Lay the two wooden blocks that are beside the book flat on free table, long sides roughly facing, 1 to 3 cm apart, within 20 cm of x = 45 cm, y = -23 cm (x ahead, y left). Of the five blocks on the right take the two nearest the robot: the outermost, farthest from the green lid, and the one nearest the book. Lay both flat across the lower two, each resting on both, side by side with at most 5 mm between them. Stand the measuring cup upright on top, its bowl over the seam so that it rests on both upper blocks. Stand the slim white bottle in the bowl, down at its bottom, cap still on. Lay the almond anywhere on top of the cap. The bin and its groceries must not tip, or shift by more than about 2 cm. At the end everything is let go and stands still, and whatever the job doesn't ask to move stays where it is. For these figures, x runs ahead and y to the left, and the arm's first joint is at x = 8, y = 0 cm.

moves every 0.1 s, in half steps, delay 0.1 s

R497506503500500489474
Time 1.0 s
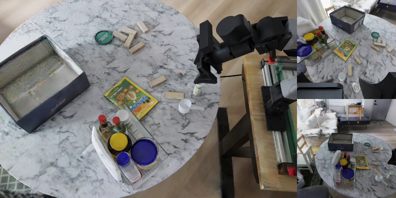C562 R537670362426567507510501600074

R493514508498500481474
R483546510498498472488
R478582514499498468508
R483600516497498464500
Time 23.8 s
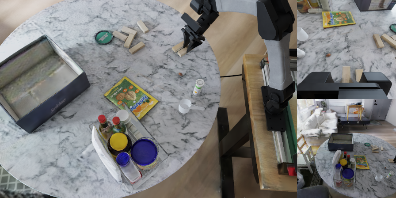C562 R541719424440570460443498582021

R506510508
R504510509
R506510508497500503500
R506514508
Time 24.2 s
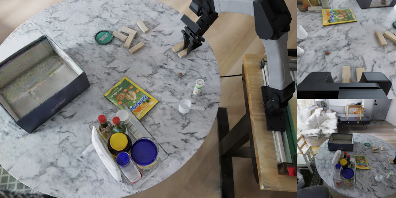C562 R541722424441570459442500582021

R506510508
R503502507
R502498505
R502498505
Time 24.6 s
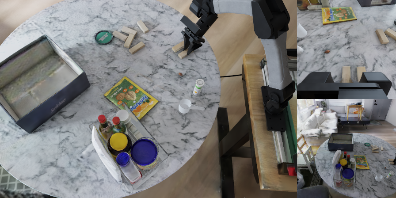C562 R542723425442570458442501582021

R502498505
R502498505
R502498504
hold
hold
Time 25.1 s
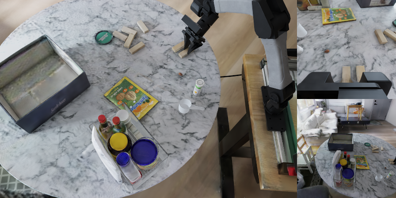C562 R542723426441569458442500582021

hold
hold
hold
R502502499499500498514
R502502499499500498515
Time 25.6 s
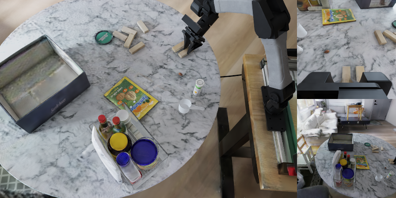C562 R542723426440568458442500582023

R502502499499500498510
hold
hold
hold
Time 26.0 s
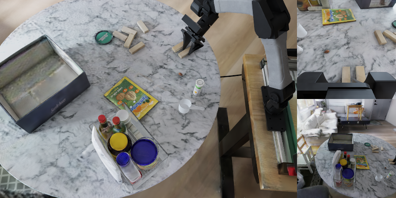C562 R542723425440568458442500582035

hold
R498480505505500502500
R495460509510500507500
R495440509515500509500
R493422510518500511500
R468410512512504517500
R443410515503506521500
